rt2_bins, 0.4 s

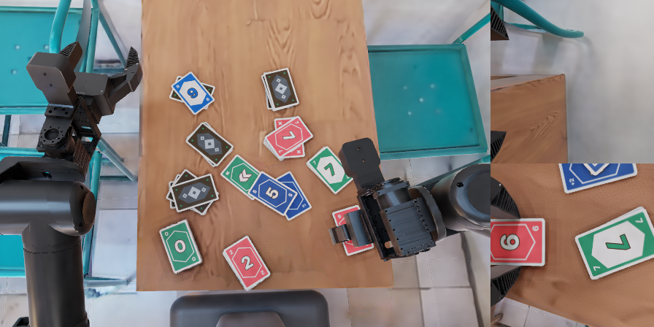R 233 -204 19, -1 0 -100, 25 -97 0, 53. L 578 232 118, 94 -15 -29, -15 -99 1, 94. Camera 189 -1 750, 24 -1 -97, -4 -100 0

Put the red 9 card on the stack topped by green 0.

0 128 129 142 128 128 128 120 128 128 128 128 128 128 0
